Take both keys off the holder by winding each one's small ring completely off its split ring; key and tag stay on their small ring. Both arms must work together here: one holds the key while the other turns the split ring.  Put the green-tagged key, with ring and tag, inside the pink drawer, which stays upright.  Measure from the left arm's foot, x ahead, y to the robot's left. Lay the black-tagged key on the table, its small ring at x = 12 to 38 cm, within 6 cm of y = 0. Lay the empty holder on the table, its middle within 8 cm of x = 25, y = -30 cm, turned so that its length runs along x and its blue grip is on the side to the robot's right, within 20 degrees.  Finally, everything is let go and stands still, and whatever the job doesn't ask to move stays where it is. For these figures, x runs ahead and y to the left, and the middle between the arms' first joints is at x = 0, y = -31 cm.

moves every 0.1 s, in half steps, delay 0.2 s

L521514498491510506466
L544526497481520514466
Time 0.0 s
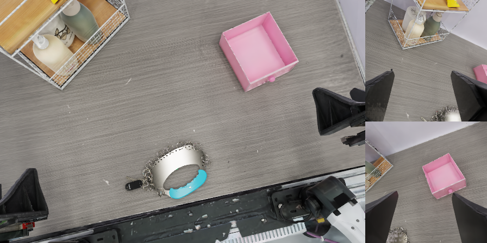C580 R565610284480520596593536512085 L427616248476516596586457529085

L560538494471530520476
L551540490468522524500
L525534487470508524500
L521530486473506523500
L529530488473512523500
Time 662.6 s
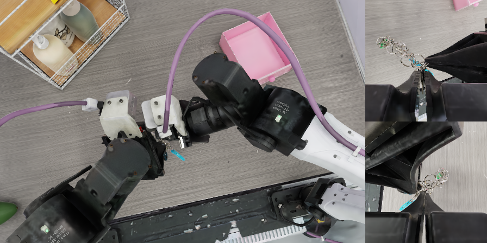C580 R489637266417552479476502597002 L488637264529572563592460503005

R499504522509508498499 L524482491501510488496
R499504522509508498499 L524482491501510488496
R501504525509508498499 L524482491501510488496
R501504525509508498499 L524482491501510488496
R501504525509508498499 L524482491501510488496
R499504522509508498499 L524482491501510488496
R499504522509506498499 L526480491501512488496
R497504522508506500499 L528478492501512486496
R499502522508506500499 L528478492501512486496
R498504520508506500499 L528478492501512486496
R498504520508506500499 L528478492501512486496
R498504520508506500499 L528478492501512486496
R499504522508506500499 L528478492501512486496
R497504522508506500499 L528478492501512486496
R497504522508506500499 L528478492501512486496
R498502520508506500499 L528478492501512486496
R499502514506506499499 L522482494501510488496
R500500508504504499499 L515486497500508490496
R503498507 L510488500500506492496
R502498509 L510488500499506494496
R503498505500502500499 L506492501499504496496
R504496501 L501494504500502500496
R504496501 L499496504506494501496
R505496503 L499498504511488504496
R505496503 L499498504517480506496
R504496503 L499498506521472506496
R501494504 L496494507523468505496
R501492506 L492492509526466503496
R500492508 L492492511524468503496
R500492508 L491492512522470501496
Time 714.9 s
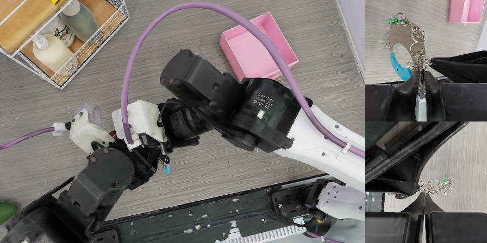C580 R486633264428565478472501596002 L485635261526573563572441537005

R506466571525522507499 L479540446478506508496
R505462573527524508499 L475544444476506509496
R505462573527524508499 L473546443476506509496
R505462573527524508499 L473546443476506509496
R505462573527524508499 L473546443476506509496
R505462573527524508499 L475546444476506509496
R505462573527524508499 L475544444476506509496
R505462575527524508499 L475544444476506509496
R505462573527524508499 L475544444476506509496
R505462573527524508499 L475546444476506509496
R505462573527524508499 L475546444476506509496
R503456574527522510499 L474550441473506511496
R501452574528522512499 L474554439471508512496
R499448573528522514499 L472558437470508514496
R497442573529522516499 L470562437468508514496
R495438573529522518499 L469566434468508516496
R493432572528520520499 L467570432466508517496
R491428572530520523499 L468574430464508517496
R489422571530520525499 L466578427463508519496
R487418571531520527499 L465582425461508520496
R485414570531518529499 L463584425461508522496
R485414570531518529499 L463584425459508522496
R485414570531518529499 L463584425459508522496
R485414570531518529499 L463584425459508522496
R485414570531518529499 L463584425459508522496
R485414570531518529499 L463584425461508522496
R485414570531518529499 L463584425461508522496
R485414570531518529499 L463584425459508522496
R485414570531518529499 L463584425459508522496
R487414571530518533499 L463584425461508522496
R489414573529518535499 L463584425461508522496
R491414574529518539499 L463584425459508522496
R491414574528518543499 L463584425459508522496
R493414574528520543499 L463584425461508522496
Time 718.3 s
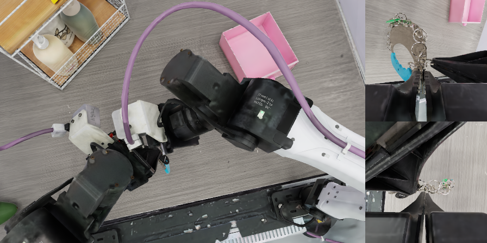C580 R486633264427565478472501596002 L485635261526573563572441538005

R492414576528520543499 L463584425459508522496
R494414576528520543499 L463584425459508522496
R496416577528520543499 L463584425459508522496
R496416579528520543499 L463584425459508522496
R498416579528520543499 L463586425459508522496
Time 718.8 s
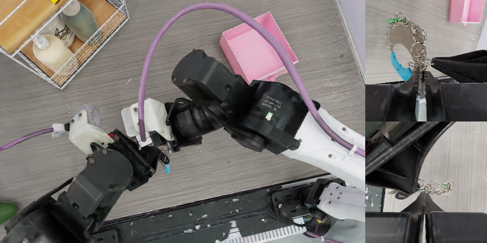C580 R486633264423559477472501596002 L485635261526573563572441537005

R496416579529522537499 L461586424459508522496
R496416577530522533499 L461586422459508522496
R494418576531522529499 L461586422458508524496
R494418576531522529499 L459588422458508524496
R494418576531522529499 L459588422458508524496
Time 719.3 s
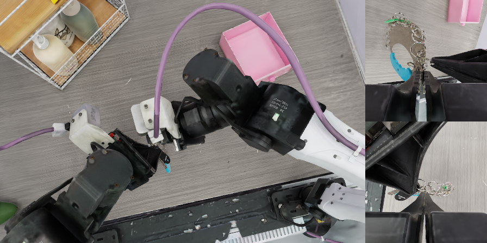C580 R486633265419553476472501596002 L485635261527572564571440537005

R494418576531522529499 L459588422458508524496
R494418576531522529499 L459588422458508524496
R494418576531522529499 L459588422458508524496
R494418576531522529499 L459588422458508524496
R498418577530522533499 L459588422458508524496
R500418580529522535499 L459588422458508524496
R502418580529522537499 L459588422458508524496
R503418580529524537499 L459588422458508524496
R505418581529524535499 L460588420458508524496
R507420581529524535499 L458590420458508524496
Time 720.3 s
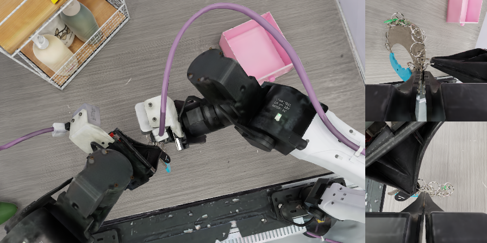C580 R487633265417550475472500596002 L485635261527572564571440537005

R507420581527524534499 L458590420458508526496
R507422581527524534499 L456592419456508525496
R509422582527526534499 L454592419455508527496
R511422582528526532499 L454592419455506527496
R509422582530526531499 L452594418455506527496
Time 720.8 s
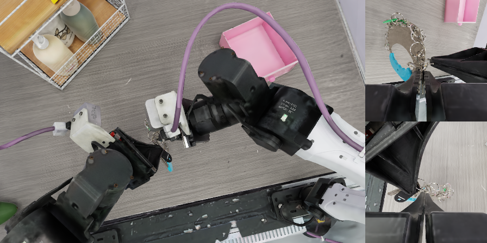C580 R487632265414544475472500596002 L486634262529571564570439536005

R507424581531526527499 L450594418455506527496
R505426581530526525498 L450596418455506529496
R505426581530526525499 L450596416455506529496
R505426581530526525498 L448596416455506529496
R503426580530526523499 L448596416455506529496
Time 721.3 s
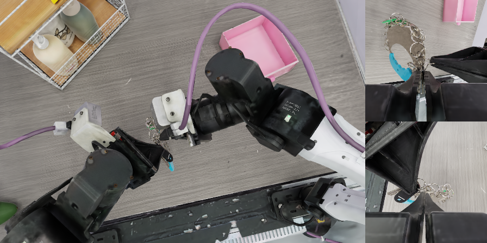C580 R488632266412541474472500596002 L487634262530570565570438535005

R503426580532526523499 L448598416455506529496
R503426580532526523499 L448596416455506529496
R503426580532526523498 L448596416455506529496
R503426580532526523499 L448596416455506529496
R503426580532526523498 L448596416455506529496
R503426580532526523499 L448596416455506529496
R503426580532526523499 L448598416455506529496
R505426581531526529498 L448596416455506529496
R506426579529526537499 L448596416455506529496
R506426579528526543498 L448596416455506529496
R506426579527526545498 L448596416455506529496
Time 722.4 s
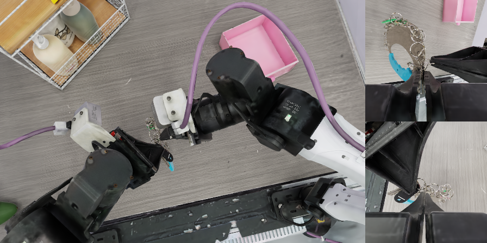C580 R488632266412540474472501596002 L487634262530570565570438535005

R503426580525524544498 L448596417455506529496
R504426578523524544498 L448596417455506529496
R504426578523526544498 L448596417455506529496
R504426578525528544498 L448596417455506529496
R504424578527528538498 L448594417457506530496
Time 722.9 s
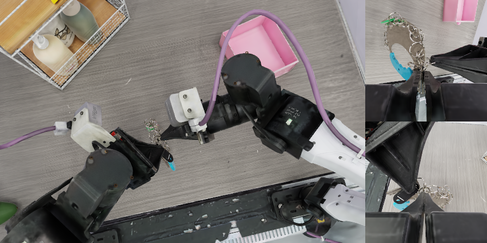C580 R488632266408526472471499596002 L487634262530571564570438536005

R503422580528530532498 L450594418457506530496
R505422581527530526498 L449592420457506530496
R505422581527530526498 L449592420457506530496
R503422580530530525498 L449592420457506530496
R504422578530530525498 L450592418457506530496
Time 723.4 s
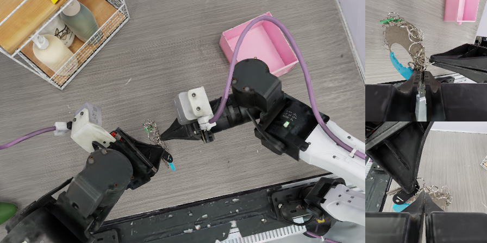C580 R488632266406519471471499596002 L487634261530571564570438536005

R504424578530530525498 L450594418457506530496
R504424578530530525498 L448594417457506530496
R504424578530530525498 L448594417457506530496
R504424578530530525498 L448594417457506530496
R504424578532530525498 L448594417457506530496
R504424578532530525498 L450594418457506530496
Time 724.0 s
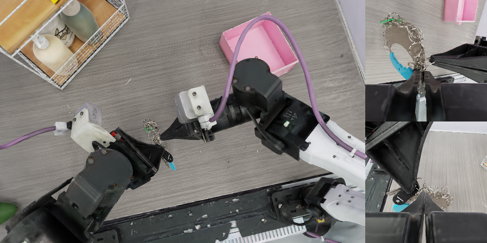C580 R488632266406519471471500596002 L487634262530571564570438536005

R504424578532530525498 L450594418455506529496
R504424578530530525498 L450594418455506529496
R504424578530530525498 L450594418455506529496
R505428573528528531498 L450594418455506529496
R506432569525526536498 L450594418455506529496
R505436562524524542498 L450594418457506530496
R506438559520524543498 L449592420457506530496
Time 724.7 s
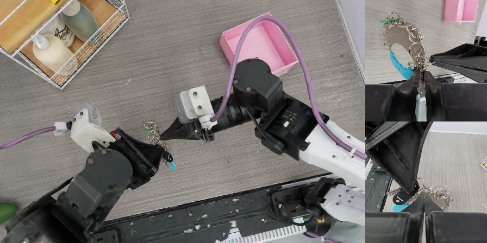C580 R488632266406517471471499596002 L487634261529571564570438536005

R507442555518522543498 L449592420457506528496
R508444551514520542498 L451590422457506528496
R506448548512520541498 L449590424459504530496
R505450544510518539498 L448590426461504531496
R505450546511520535498 L448588428461504529496
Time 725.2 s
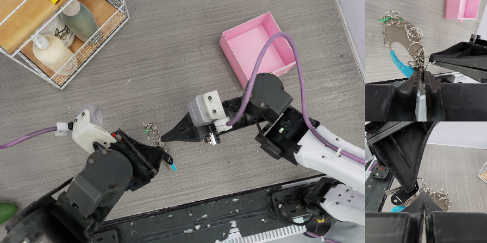C580 R489633265404504471471496595002 L487635260530572562570439536005

R505450544509520533498 L449586430463502529496
R506454540507518534498 L449584432463502529496
R506454540506518532498 L449584432463502529496
R508454540507518526498 L449584434465502529496
R507452542506520520498 L450582436466502527496
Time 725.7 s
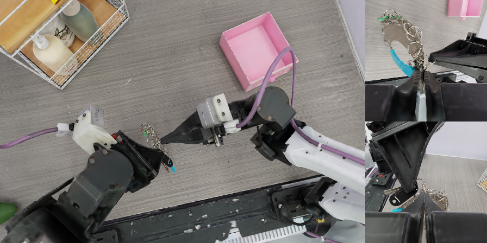C580 R489634264405494470470494595002 L487635259531573561571440537005

R507452544506520518498 L450580438466502527496
R505458546505522513498 L457572444470502524496
R505460546505522513498 L457570444470502524497
R505460546507522514498 L455572443470502524496
R505460546507522514498 L455570443470502524497
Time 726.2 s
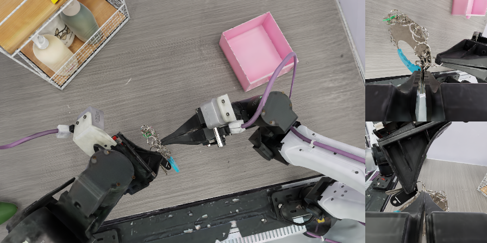C580 R489633263406489468469493595002 L486637258529575559572442538005

R505460546507522514498 L457570444470502524497
R505460546505522513498 L455572443470502524497
R505460546505522513498 L455572443470502524497
R505460546505522513498 L455570443470502524497
R505462546507522514498 L455572443470502524497
